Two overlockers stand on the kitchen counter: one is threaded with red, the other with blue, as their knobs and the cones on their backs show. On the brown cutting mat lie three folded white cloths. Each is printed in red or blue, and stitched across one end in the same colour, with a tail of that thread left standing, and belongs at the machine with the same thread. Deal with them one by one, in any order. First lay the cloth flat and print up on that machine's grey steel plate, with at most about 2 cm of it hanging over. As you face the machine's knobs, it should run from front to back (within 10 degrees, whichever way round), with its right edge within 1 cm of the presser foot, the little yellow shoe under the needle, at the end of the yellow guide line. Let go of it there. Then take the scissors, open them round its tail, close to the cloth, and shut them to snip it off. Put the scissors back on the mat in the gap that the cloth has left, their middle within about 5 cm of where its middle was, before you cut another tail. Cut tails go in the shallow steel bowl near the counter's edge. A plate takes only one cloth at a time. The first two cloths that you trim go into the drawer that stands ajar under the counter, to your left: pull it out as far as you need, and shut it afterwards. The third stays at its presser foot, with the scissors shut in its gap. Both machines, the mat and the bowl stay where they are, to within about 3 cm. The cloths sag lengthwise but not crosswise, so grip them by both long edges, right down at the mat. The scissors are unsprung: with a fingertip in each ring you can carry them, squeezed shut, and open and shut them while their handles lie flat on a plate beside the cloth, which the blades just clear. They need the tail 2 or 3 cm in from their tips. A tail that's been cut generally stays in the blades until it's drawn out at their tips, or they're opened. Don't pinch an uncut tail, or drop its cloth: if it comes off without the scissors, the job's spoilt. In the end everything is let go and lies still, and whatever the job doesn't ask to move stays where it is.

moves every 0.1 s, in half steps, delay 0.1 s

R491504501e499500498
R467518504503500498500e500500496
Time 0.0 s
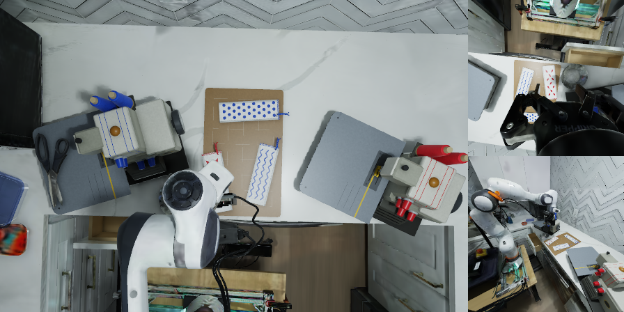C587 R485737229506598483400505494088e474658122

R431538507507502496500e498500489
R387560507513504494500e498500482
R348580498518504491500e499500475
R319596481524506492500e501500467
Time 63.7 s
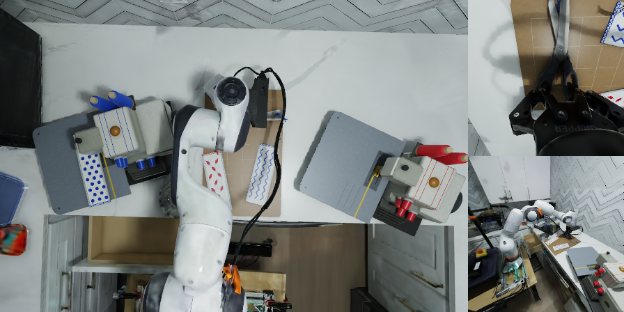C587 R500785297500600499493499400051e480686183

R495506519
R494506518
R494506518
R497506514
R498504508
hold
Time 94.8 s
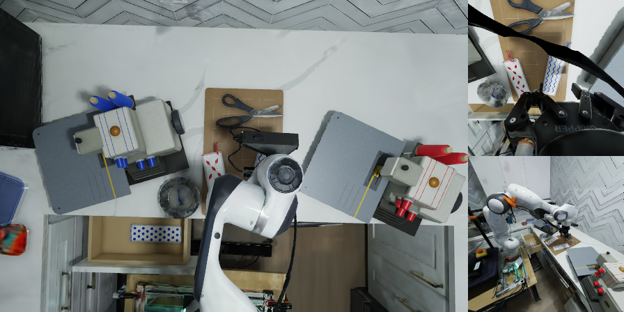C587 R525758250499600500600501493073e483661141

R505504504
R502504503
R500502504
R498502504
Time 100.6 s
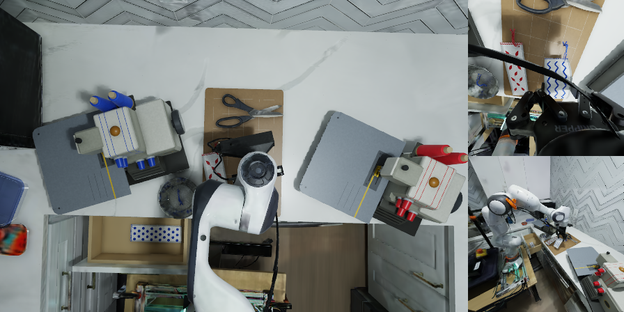C587 R517763246506600494597495522065e488661138

R365380433510412513490
R369390429507410507490
R372400426507408503490e565526411
R375406427504408500490e552524432
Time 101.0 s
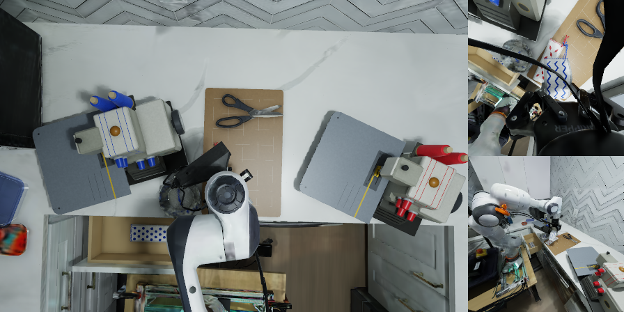C587 R494746238500600498578502562065e504663121

R372414434505408497490
R372422441505408497490
R362432452503410498490
R357440459502410496490
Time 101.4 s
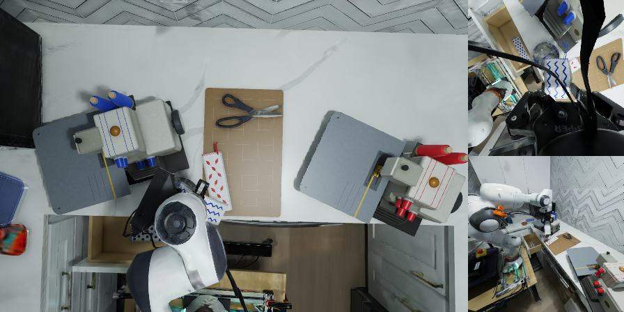C587 R472734229499600499541501591065e509666115

R350452471502412496490
R344458479502414496490
R337464491501416497490
R332470498499418498490
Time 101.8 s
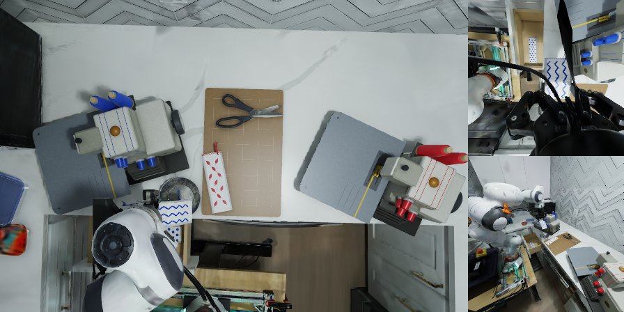C587 R448729223499600501495499600065e510666120

R327476506498418497490
R323478514500418496490
R320482520500420496490
R317482527502420496490
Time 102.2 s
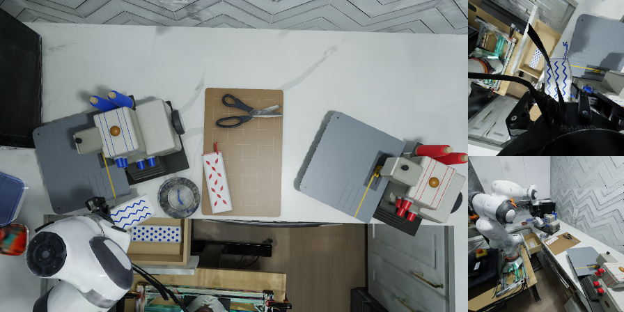C587 R422727220499600500453500588065e502663130

R320488536503418498490
R325494545503414498490
R354510560503408498490
R380522577505404497490
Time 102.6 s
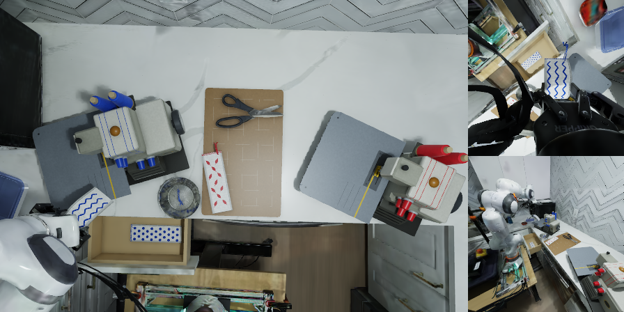C587 R397727220498600498419499559065e483660137

R426542597505404497490
R460556610505404497490
R495562614506414499490
R517562612506424499490
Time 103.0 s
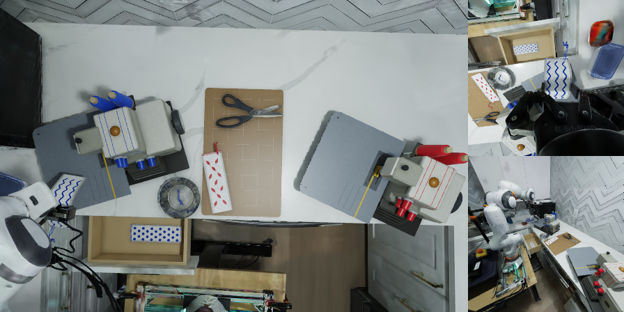C587 R386735230499600498401499513065e464661140

R527552596506440499490
R528544584506450499490
R516528563504466500490
R507518550504476500490
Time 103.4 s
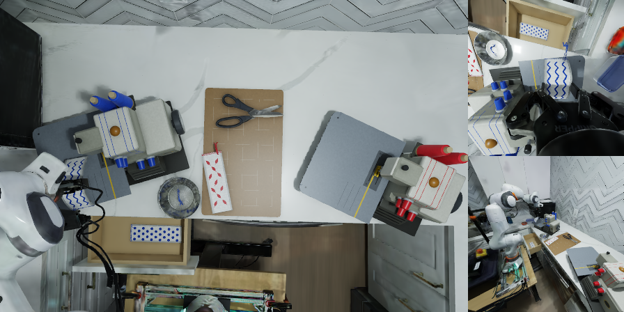C587 R391744242499600498402499481065e456663142

R499506536504486500490
R495500526504492500490
R493496523
R494494520
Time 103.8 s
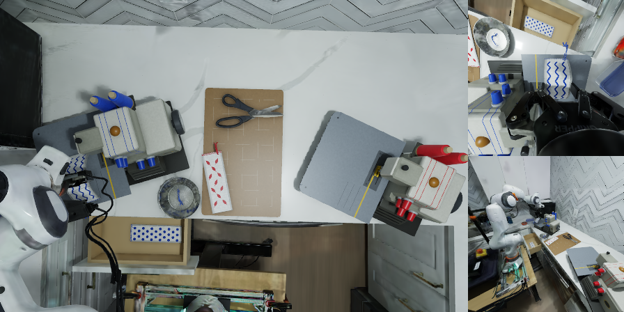C587 R392746244500600499404499473065e453664143

R494494520
R494496520
R494498518
R497500514
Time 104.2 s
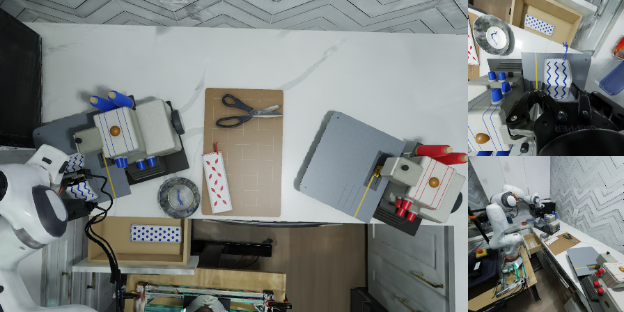C587 R391745246499600499404499472065e453664143

R497500507
hold
hold
hold
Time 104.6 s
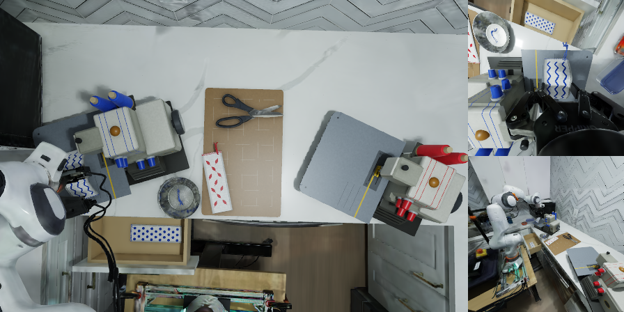C587 R391746247500600500404500472065e451665144

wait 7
R509522506
R514544515
R521570522
R524592527
R522600524
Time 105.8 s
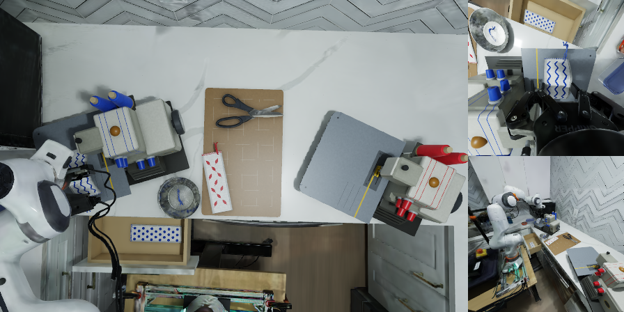C587 R393750249499600500404499473065e450666144

R519600519
R512582511
R507562507
R503538505
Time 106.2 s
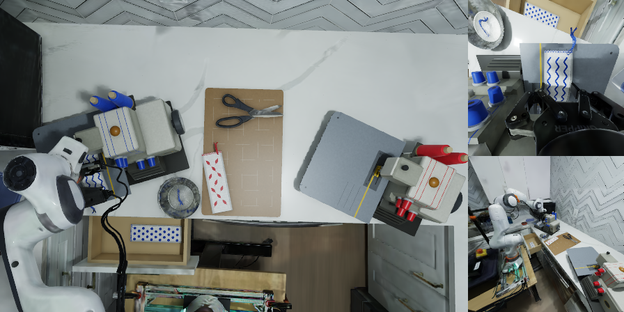C587 R395762252499600500404499473065e447667146

R502522503
R502512503
R502510503
R501510502
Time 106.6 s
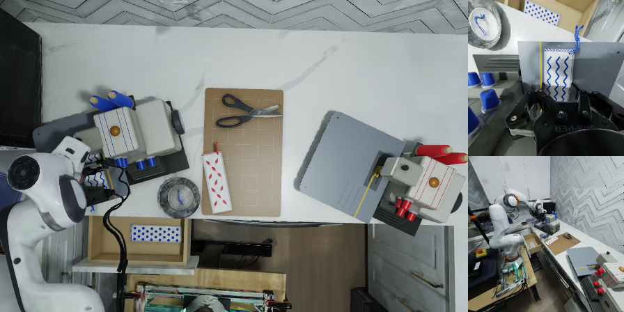C587 R395765252500600500404500473065e446668147

R501510502
R503510501
R503508501
R500506500
hold
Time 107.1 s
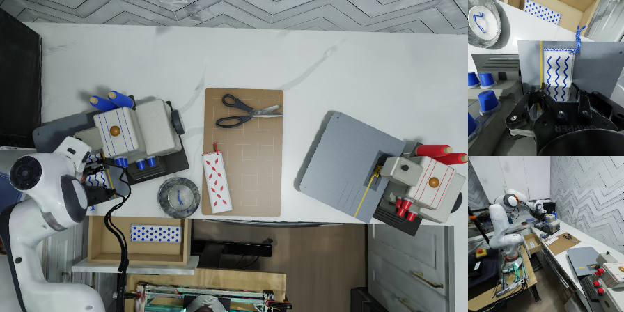C587 R396766252500600500404500472065e446668147

hold
hold
hold
hold
R500498500500502500514
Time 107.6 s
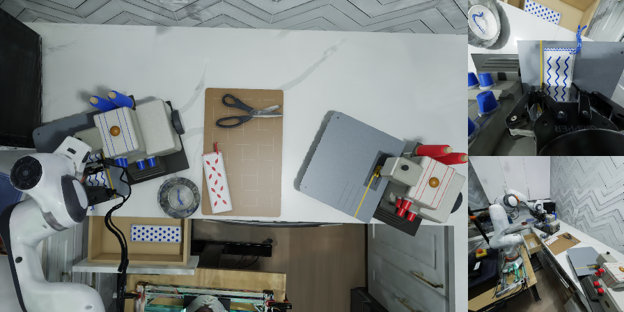C587 R396766252500600500404500472065e445668147

R500498500500502500513
R500498500500500500513
R500496500500500500506
R500472500
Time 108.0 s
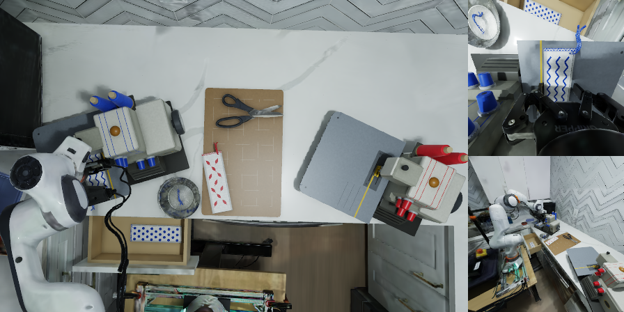C587 R396766252500600500404500472079e446668147

R500448500
R506404494
R516370483
R542348458498494497500
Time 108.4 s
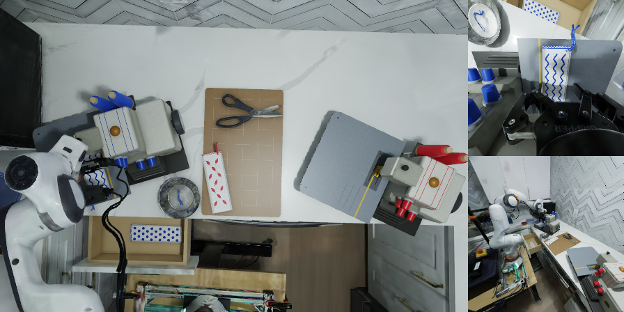C587 R394760253498600501404498472077e448667146

R566340436497488495500
R598346427498480497500
R623356429498474497500
R652386457497466499500
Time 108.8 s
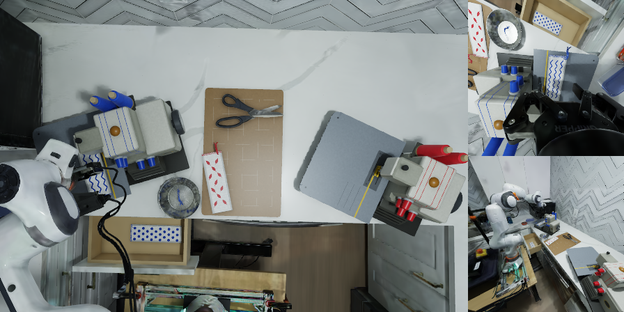C587 R401739248499600501407500464077e461663143

R670418482497456499500
R679458519496450498500
R680486548498448497500
R676510572497448495500
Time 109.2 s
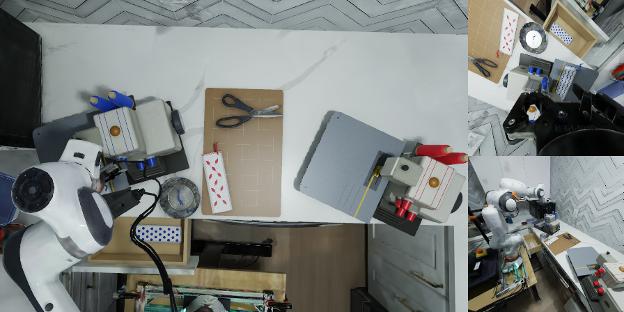C587 R424725248497600501416498446077e478660140

R670520585497448492500
R662518597499448491500
R655514609502450492500
R652516620504450488500
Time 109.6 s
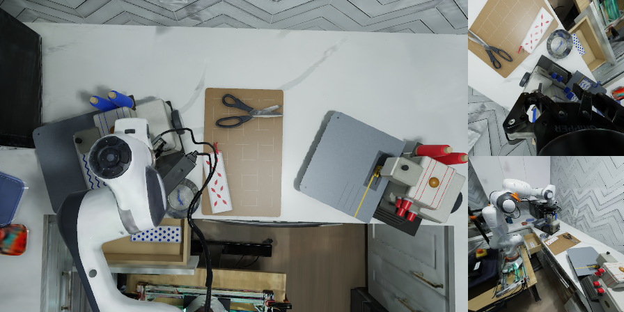C587 R449728259493600498434494425077e478661143

R653522626505450485500
R651546625503450482500
R646570621500450481500
R631598609497450483500
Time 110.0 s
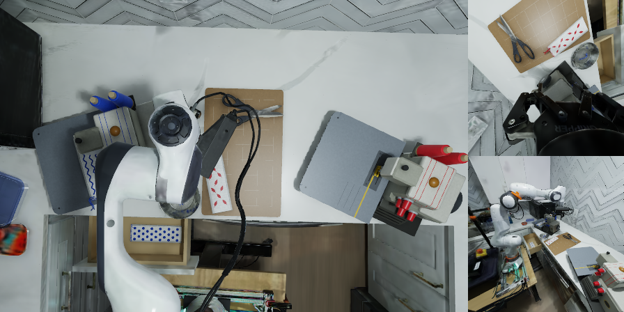C587 R472731276494600502454499411077e463667154

R620614602494452487500
R602632597496456490500
R589642593497460492500
R568646580499466494500
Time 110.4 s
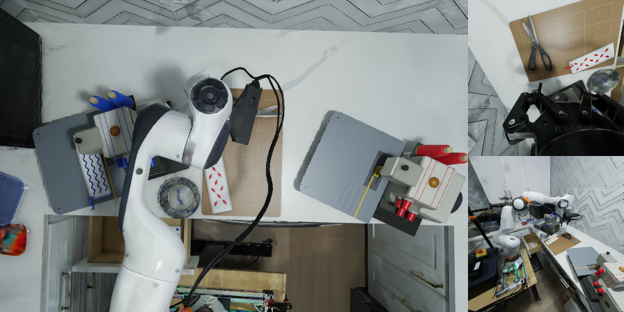C587 R490749289498600500476500403077e459678172

R552646569500470496500
R533628550501478497500
R520608537501486497500
R509574525500492500500
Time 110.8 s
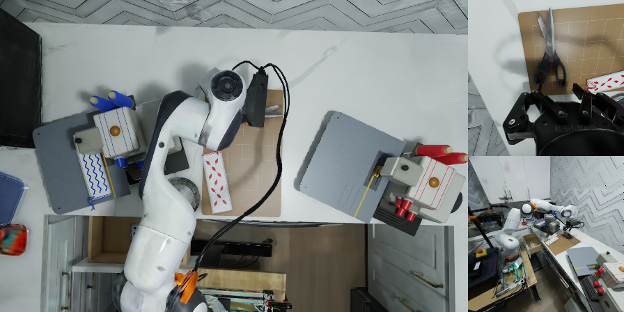C587 R498773297500600499489499401077e461689184

R503546517
R501518513
R503502512
R502494511
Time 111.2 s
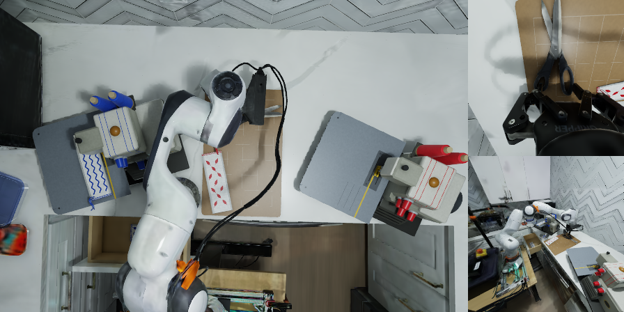C587 R498781298500600498491498400077e461693187

R502494511
R501496509
R501496509
R501496506
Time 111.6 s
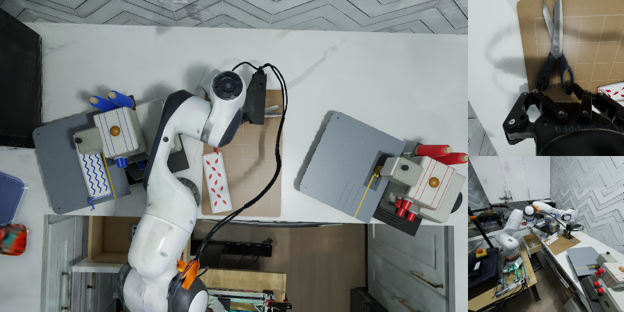C587 R498781299500600499492499400077e461693187

R502498503
hold
hold
hold
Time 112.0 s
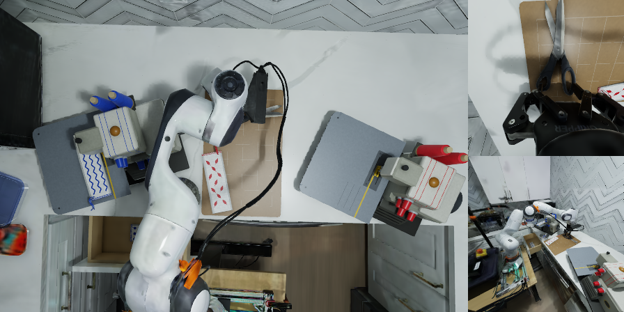C587 R499781299500600499492499400077e462693187

hold
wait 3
R499500498500500500490
R497502499500502500490
R497502499500502500493
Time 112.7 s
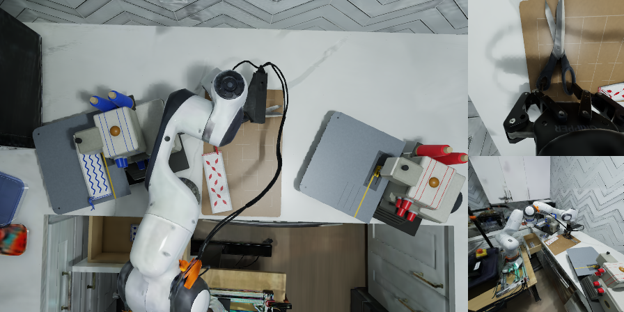C587 R498781299499600499492499400071e462693187

hold
R497508499
R497514499
R499520498
R499524498
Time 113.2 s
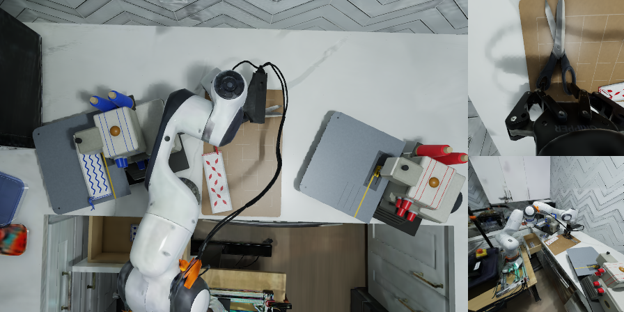C587 R498781299499600499492499400067e462693187

R502524499
R502526499
R503524501
R502524499
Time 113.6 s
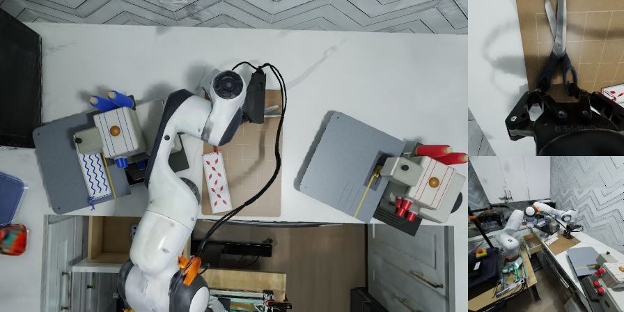C587 R498784299499600499492499400067e462694188

R503518498
R503512498
R503508498
R502504499
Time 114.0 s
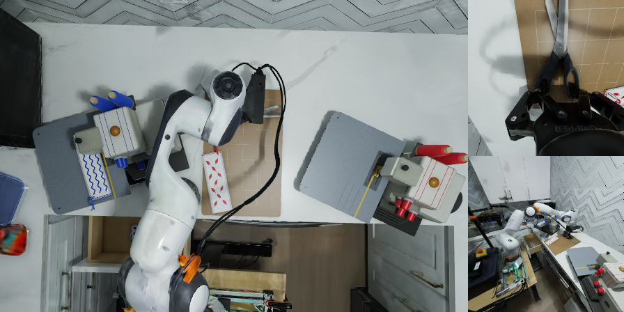C587 R498786299500600498492498400067e461695188

R502504499
R502504499
R501504497
R501502497
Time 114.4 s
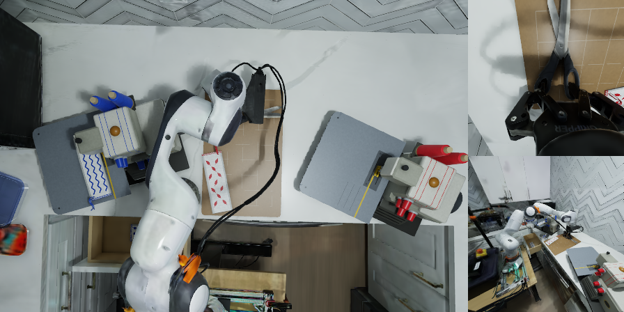C587 R498786300500600499492499400067e461695188

R500500496
R500500496
R499500494
R499500494
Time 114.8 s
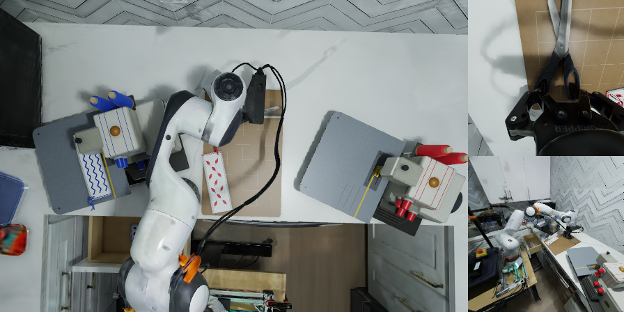C587 R498787300500600500491500400067e461695188

R499500494
R500500496
hold
hold
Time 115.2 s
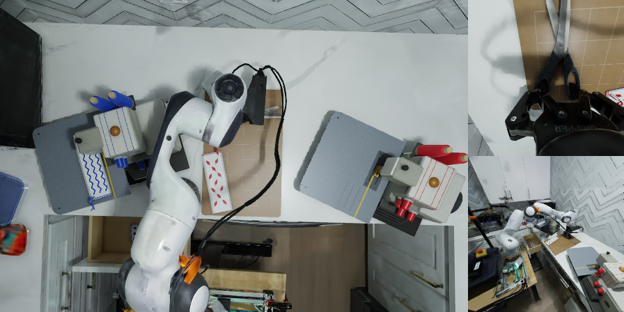C587 R498787299499600500491500400067e462694188

hold
R499498498499500498460
R499498498499500498460
R499498498499500498460
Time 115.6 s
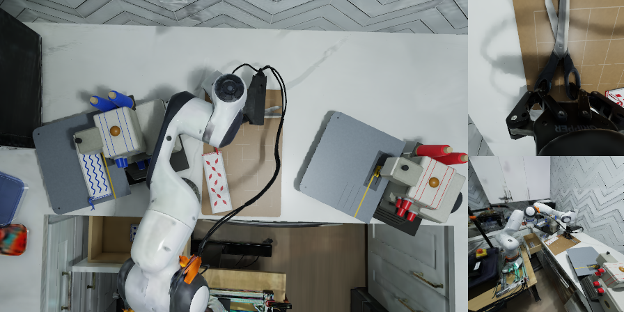C587 R498787299499600500491500400059e462694188

R499498498499500498460
R500498500499500498460
R500500500499500498466
R500500500499500498476
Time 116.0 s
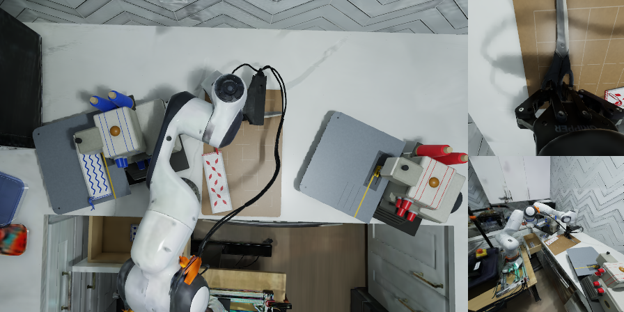C587 R498786299499600500491500400023e462694188

R500502500499500498478
R500502500499500498478
R500502500499500498478
hold
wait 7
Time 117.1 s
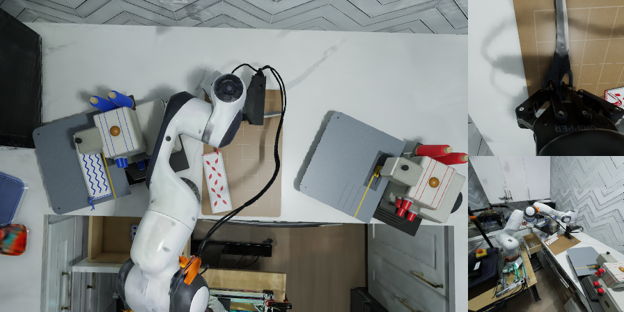C587 R498786299500600500491500400022e461694188

hold
R503476501
R503452501
R498410497
R494368494
R481328481
R473304467
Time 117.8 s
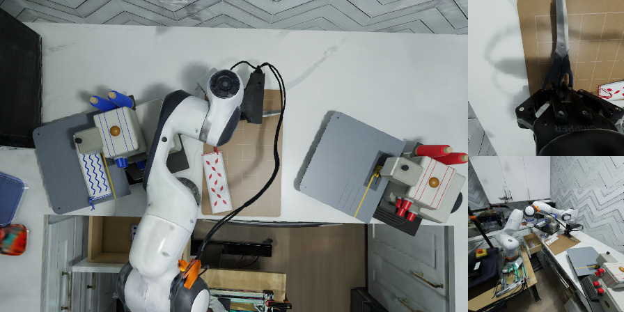C587 R497778299501600498491498400022e462692186

R462296453
R455296446502504503490
R446306439502506503490
R439314436501508502490
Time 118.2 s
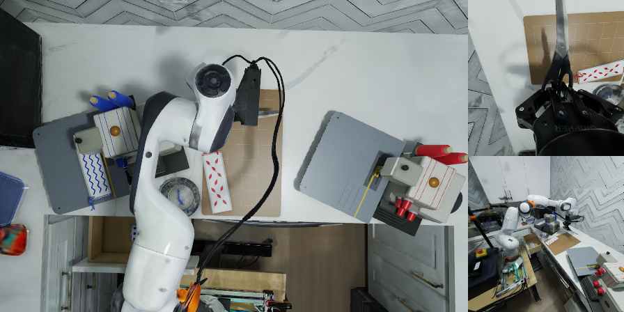C587 R491751294501600499491499400022e463682177

R423330433501512502490
R407340430501516502490
R384366426501522502490
R368384424501526502490
